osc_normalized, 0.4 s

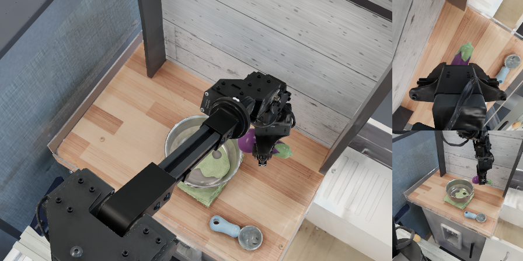R 364 -38 99, 7 -7 -99, -87 -49 -3, 36. Camera 80 -108 778, 33 21 -92, 54 -84 0

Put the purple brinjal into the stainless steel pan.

[-0.150, 0.237, -0.011, 0.016, 0.014, -0.020, 1.00]
